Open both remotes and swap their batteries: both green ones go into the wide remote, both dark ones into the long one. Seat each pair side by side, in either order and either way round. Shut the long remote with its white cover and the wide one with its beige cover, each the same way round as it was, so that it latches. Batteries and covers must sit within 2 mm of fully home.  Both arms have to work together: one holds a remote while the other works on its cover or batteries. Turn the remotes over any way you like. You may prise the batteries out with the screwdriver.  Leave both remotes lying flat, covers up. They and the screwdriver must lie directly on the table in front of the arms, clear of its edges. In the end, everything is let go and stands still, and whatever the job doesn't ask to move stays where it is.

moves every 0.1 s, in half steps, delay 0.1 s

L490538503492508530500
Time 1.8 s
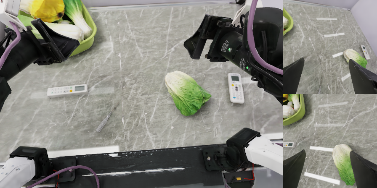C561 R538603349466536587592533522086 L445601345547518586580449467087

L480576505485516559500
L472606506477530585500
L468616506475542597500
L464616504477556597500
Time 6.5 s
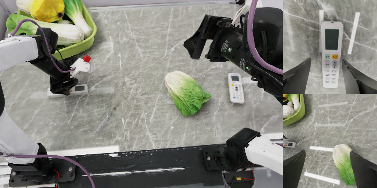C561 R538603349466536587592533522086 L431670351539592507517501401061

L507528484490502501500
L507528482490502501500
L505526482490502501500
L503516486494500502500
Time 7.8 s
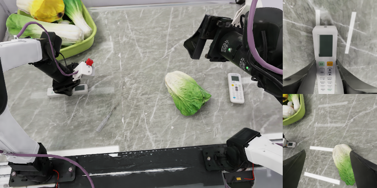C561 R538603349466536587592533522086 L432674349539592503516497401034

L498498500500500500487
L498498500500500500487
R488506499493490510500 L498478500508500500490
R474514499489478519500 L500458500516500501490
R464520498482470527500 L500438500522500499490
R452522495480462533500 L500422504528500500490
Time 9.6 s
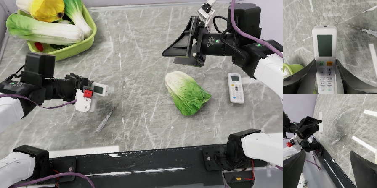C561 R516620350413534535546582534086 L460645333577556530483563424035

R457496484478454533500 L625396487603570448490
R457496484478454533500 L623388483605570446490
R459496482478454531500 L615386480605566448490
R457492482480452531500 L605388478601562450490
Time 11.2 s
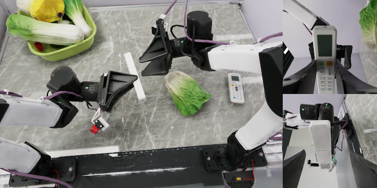C561 R493628344402509485507599516086 L493625322599498488504599516035

R494486506 L500504502
R494490504 L500504502
R496494500 L500504502
L500504502
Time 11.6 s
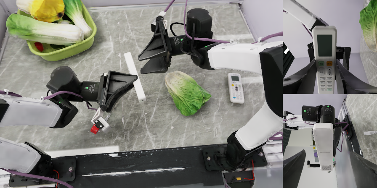C561 R492626345402509485506598518086 L493625322599498488504599516035

hold
hold
hold
hold
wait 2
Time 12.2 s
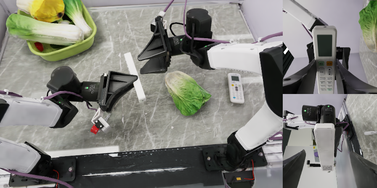C561 R492626345402509485506598518086 L493625322599498488504599515035

hold
hold
hold
R490500497500500500476
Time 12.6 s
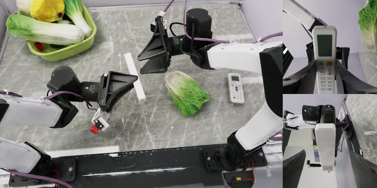C561 R492626345402509485506598518086 L493626322599498488503599515035

R480500497500502502476
R472498494500502502482
R478500497
R482504501
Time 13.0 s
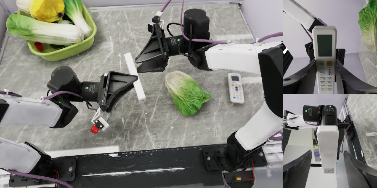C561 R489625344402508484505598518063 L493626322599498489503599515035

R486506503
R482506501
R480506499
R480504501
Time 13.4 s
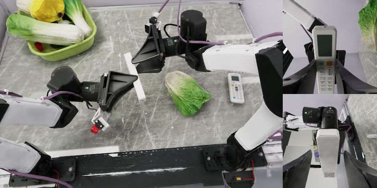C561 R487625343402508484505598517063 L493626323599498489503599515035

R486504503
R492502506
R496504504
R498504504
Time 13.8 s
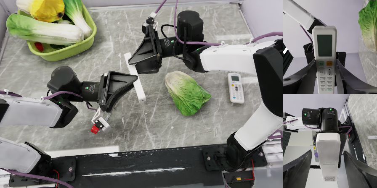C561 R485625343402508485505598517063 L493626323599498489503599515035

R498504504
R498504502
R498504502
R498502502500502500460
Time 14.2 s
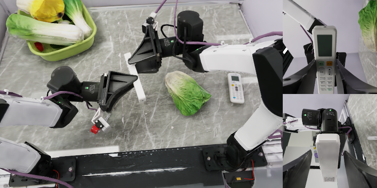C561 R485626343401508485505598517063 L493626323599498489503599515035

R500502500500502500460
R500502500500502500468
R500502500500502500486
R500502500500502500486
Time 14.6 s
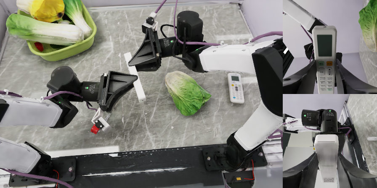C561 R485626344401508485506598518035 L493625323599498489503599516035

R500502500500502500486
R500502500
R502502498
R500502500
R500502500
L500500500500500500524
L500500500500500500524
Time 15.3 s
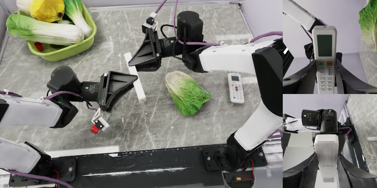C561 R485626344401508486505598518035 L493625322599498489503599516036

L500500500500500500521
R504502494
R504500492
R504500492
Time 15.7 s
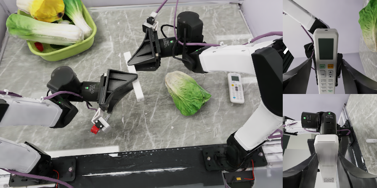C561 R484626344401508488506598518035 L493625322599498489503599516057

R504498494
R502498496 L466502504
R502498496 L432504506
R502498496 L421512512484494501500
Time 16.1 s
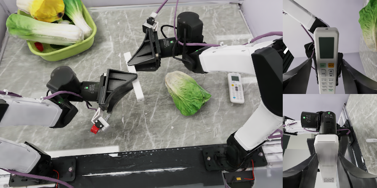C561 R484626344401508488506598518035 L491625323599498490503599516057

R502498496 L432518506470494502500
R502512508477514483490 L462526502450492501500
R499528520454530467490 L475534509438488503500
R498540532439546450490 L479542517428482502500
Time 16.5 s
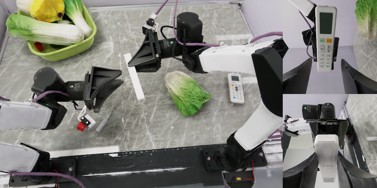C561 R485628344401511488509599513035 L482626326600498496502600504057

R496544542433556440490 L479546525422476502500
R495546546434560430490 L478552531416470503500
R495548548436560424490 L478558533412468503500
R501554546440562419490 L476560535412466501500
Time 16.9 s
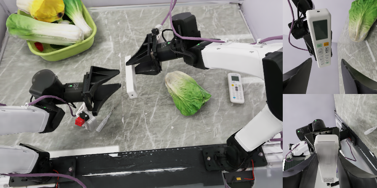C561 R486635347407535503534591478035 L480629328600498505503597474057

R508562542443562413490 L478564535410466499500
R512578541447562405490 L478568533410464499500
R518592539448560397490 L478564531412464497500
R526596536456558389490 L478558531414464495500
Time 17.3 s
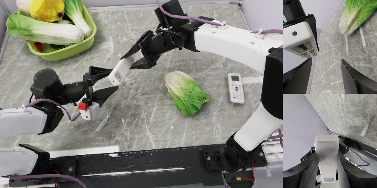C561 R485639352428568512554566448035 L478635333598503520510581442057

R532592534464554386490 L480554529416464493500
R538588530477550381490 L482550529420464490500
R538586532487546377490 L488536527429466486500
R539594526494538399490 L497524526435468482500
